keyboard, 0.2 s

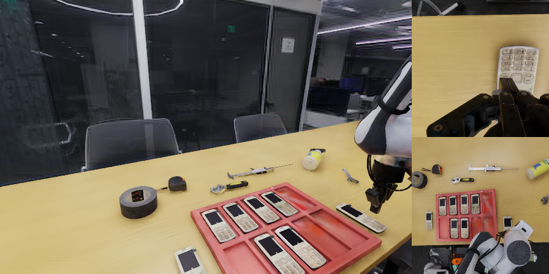R 543 420 536, 1 100 1, -90 1 -43, 0. Camera 473, 0 31 95, 100 0 0

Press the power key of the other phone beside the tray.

> a1 f9 s1
